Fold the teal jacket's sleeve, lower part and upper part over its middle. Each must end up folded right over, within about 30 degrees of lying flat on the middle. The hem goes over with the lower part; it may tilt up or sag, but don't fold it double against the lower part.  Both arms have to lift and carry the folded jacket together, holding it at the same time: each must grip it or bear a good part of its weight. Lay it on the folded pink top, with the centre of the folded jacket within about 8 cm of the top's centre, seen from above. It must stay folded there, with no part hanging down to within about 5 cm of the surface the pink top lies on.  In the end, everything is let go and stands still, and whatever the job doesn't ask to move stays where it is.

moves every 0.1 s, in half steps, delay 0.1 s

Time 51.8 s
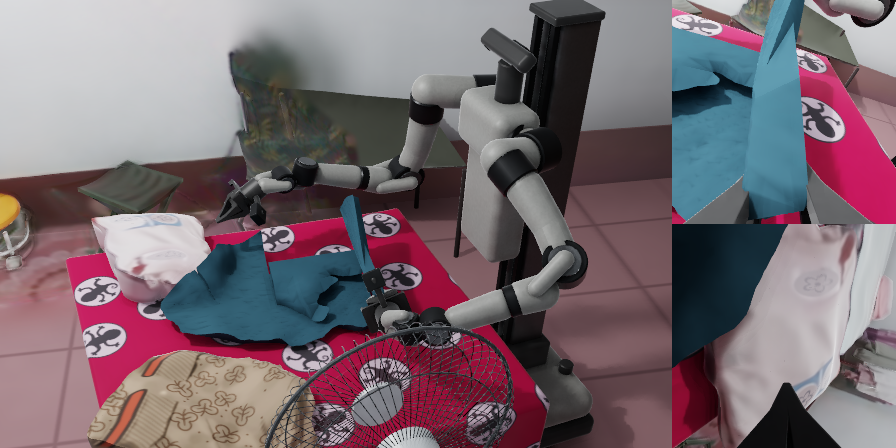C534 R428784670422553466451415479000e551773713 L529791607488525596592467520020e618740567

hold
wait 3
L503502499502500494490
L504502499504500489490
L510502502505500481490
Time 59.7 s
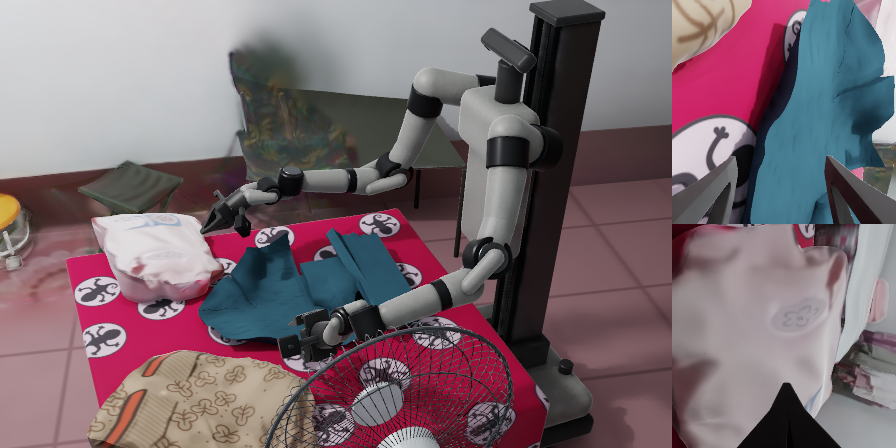C534 R419785659422552466452415479000e542767705 L480802583437555555477419555055e582745579

R502506505
R502506505
R502506505
R501504504
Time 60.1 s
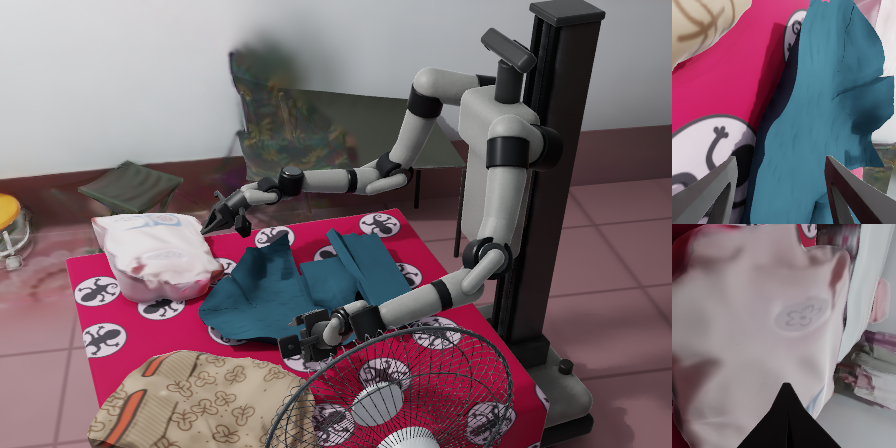C534 R419786660422553466452415479000e543767706 L480802583437555555477419554055e582745579

hold
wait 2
R487498502500504500500
R475498504499506502500
R454498502498510506500
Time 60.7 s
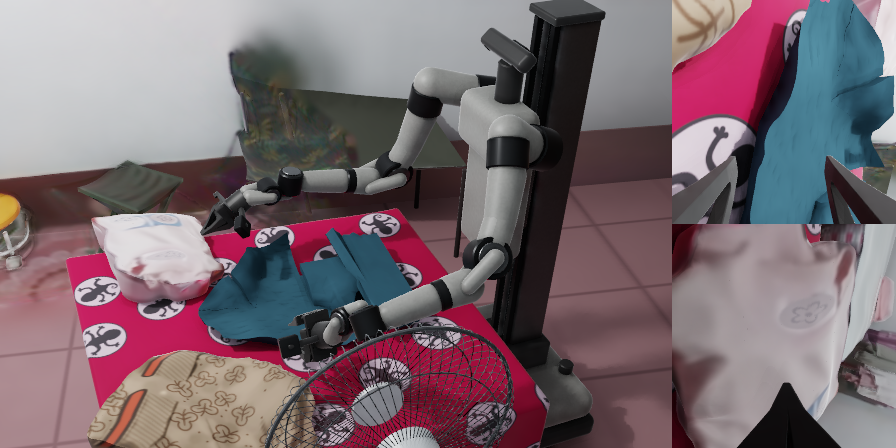C534 R418787661422554468450416479000e541766705 L480802583437555555477419554055e582745579

R441494500497512509500
R443500498497514509500
R454504492497510509500
R466510488497508508500
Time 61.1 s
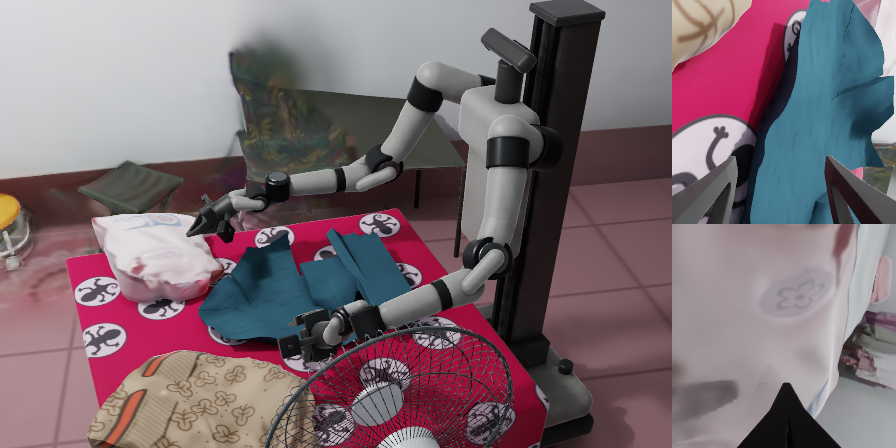C534 R408790662417550474452413485000e535758700 L480802583437555555477419554055e582745579

R484508492498504506500
R496502492
R501506496
R503510497
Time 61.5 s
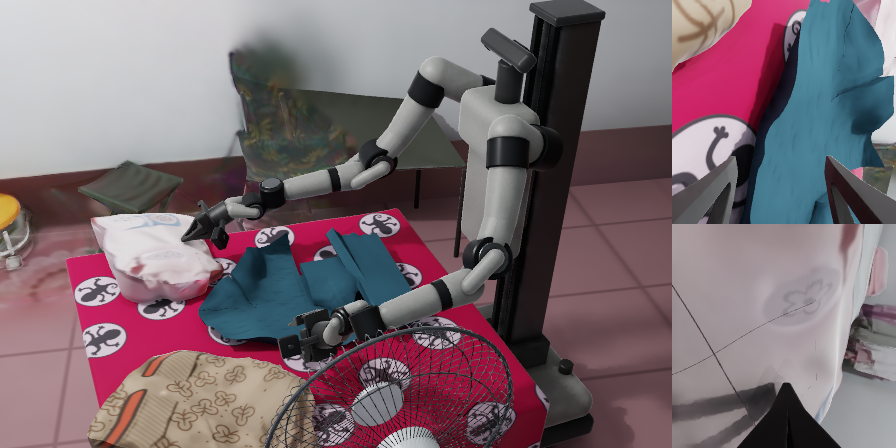C534 R406793662416548476454412487000e531753697 L480802583437555555477419554055e582745579

R503508497
R504508495
R506512496
R506516496
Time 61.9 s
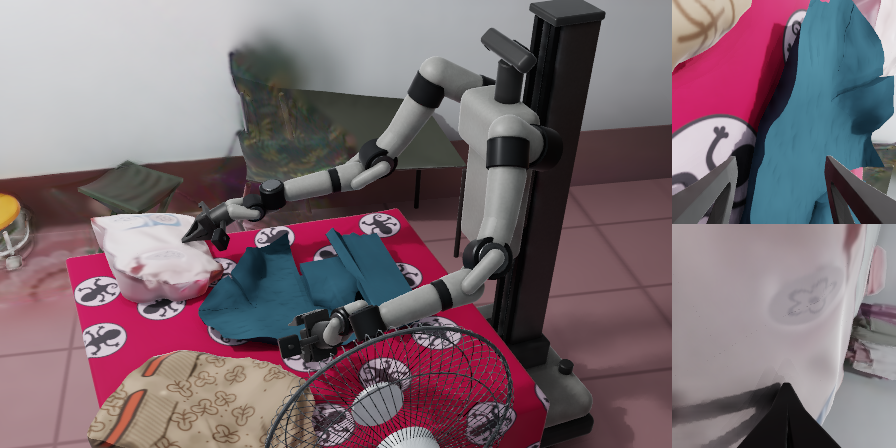C534 R406794662415547476455412487000e531753697 L480802583437555555477419554055e582745579

R506518496
R508520496
R508518496
R508518496
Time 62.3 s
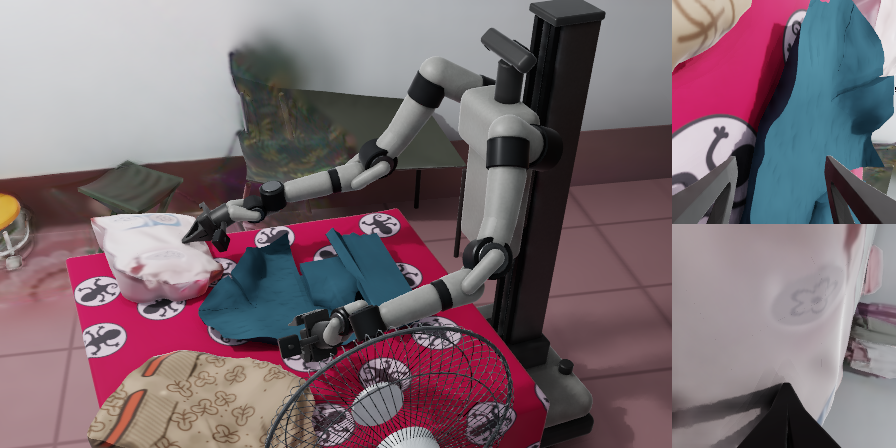C534 R406794662414546476456411487000e531753696 L480802583437555555477419554055e582745579

R508516496
R508518496
R508516496
R508516496
R506516496
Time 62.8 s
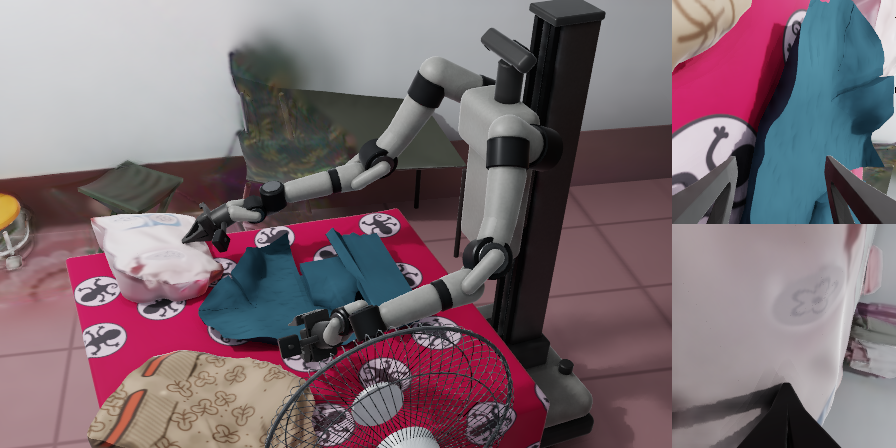C534 R406794662414546476456411487000e531753696 L480802583437555555477419554055e582745579

R506514496
R505514498
R504512499
R504510499
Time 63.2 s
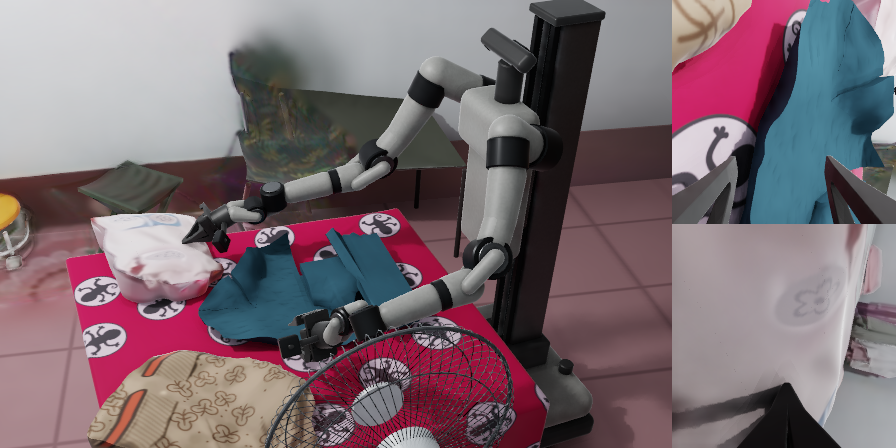C534 R406795662414545476456411487000e531753696 L480802583437555555477419554055e582745579

R504510501
R504510501
R504510501
R504510501
R504510501
R504510501
R504510501
R504510501
R504510501
R504508501
R506512500
R508514501
R514514497
R518516492
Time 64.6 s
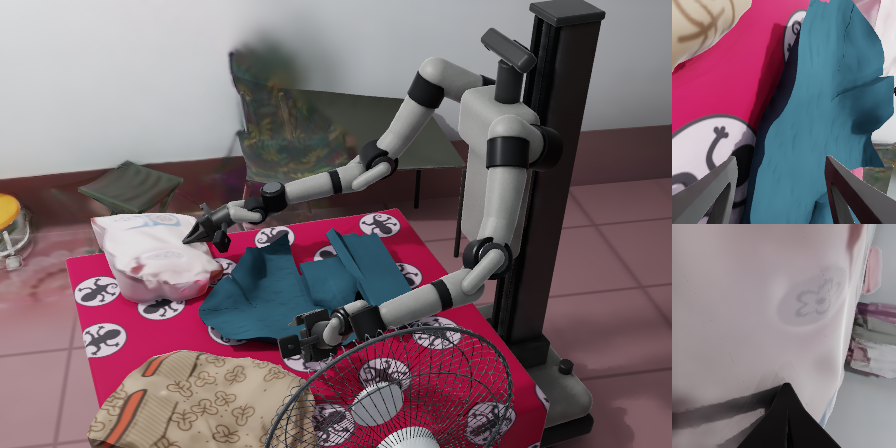C534 R406795662414545476456411488000e532754696 L480802583437555555477419554055e582745579

R519516488
R519514490
R516514491
R514512490
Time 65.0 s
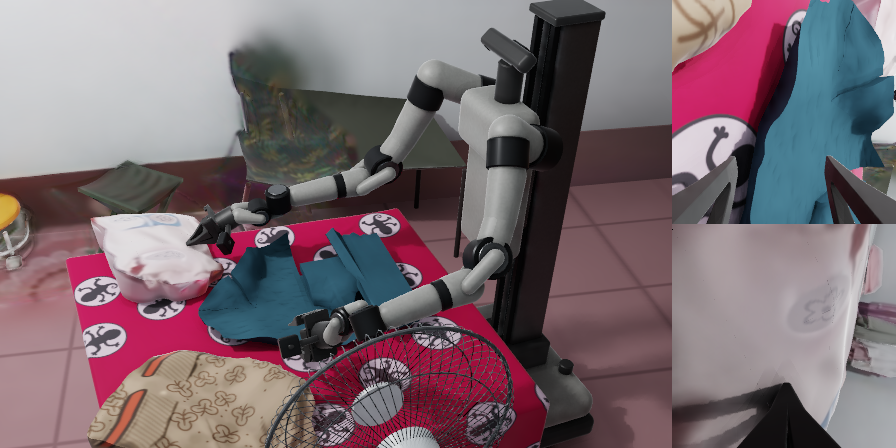C534 R409796661414545476456411488000e535758697 L480802583437555555477419554055e582745579

R514510490
R514510490
R512508490
R510506491
